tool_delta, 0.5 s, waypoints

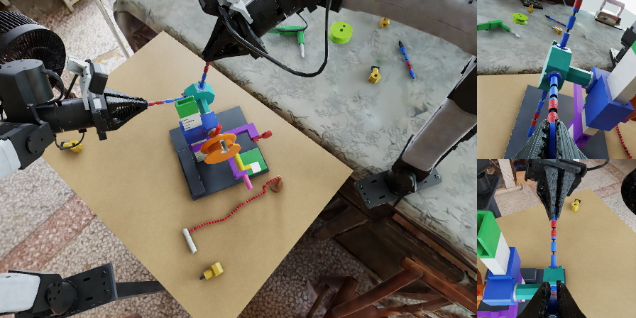R -61 425 372, -82 50 -29, -34 -2 94, 7. L -206 507 319, 90 28 34, 42 -29 -86, 7. Camera 709, -2 93 37, 100 2 0

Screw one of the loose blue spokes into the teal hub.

R500500500500500500497 L502500513501500622493
